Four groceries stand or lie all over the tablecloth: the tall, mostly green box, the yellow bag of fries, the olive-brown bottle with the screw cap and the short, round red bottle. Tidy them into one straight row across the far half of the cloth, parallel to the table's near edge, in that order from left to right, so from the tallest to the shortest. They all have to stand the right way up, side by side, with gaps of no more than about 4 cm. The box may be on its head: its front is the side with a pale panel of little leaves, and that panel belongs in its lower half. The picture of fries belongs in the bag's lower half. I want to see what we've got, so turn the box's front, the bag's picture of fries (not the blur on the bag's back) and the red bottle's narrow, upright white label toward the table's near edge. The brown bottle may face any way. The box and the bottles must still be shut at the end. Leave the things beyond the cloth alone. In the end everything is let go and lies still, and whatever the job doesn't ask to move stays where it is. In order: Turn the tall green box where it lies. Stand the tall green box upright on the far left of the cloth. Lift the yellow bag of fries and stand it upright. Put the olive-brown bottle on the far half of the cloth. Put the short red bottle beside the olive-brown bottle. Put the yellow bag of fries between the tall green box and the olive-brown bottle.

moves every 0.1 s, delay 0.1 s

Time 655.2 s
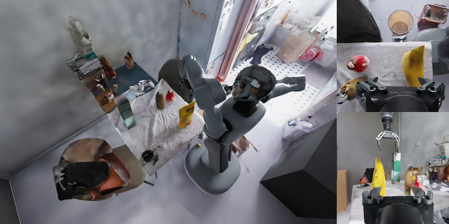C557 R607747464404500472472500596079e733694437 L539718427503600504559501420100e544613341

L514498462496500503500e526494473
L508500477498499502500e515497484
L503501490e506499493
L501501497
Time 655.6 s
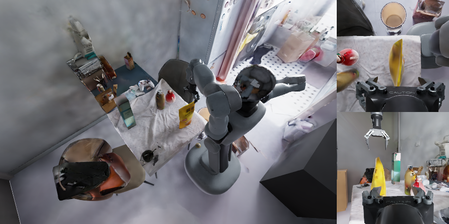C557 R607747464404500472472500596079e733694437 L542717418500600500560500420100e552611333

hold
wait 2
L500506500
L500512500
L500515499
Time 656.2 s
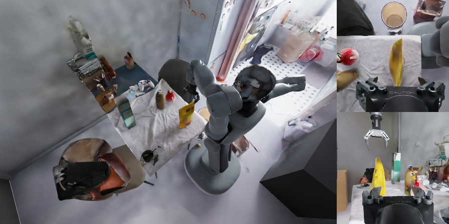C557 R607747464404500472472500596079e733694437 L542719417500600501560501420100e552611333

L500514499e503498509
L500515499e504498509
L500515499
L500516498
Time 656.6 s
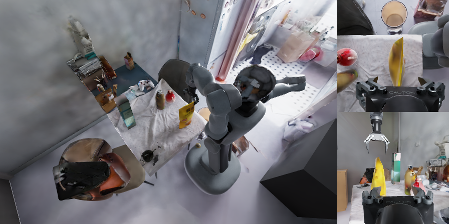C557 R607747464404500472472500596079e733694437 L542724418500600501560501420100e552611335

L500516499
L501516499
L501515499
L501510498
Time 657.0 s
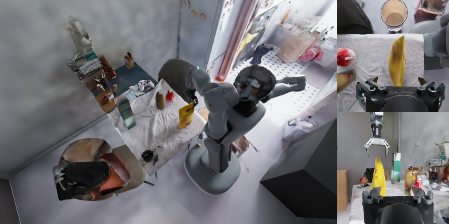C557 R607747464404500472472500596079e733694437 L542730418500600501560501420100e550611338

L501511499
L500513500
L501516498
L501515499
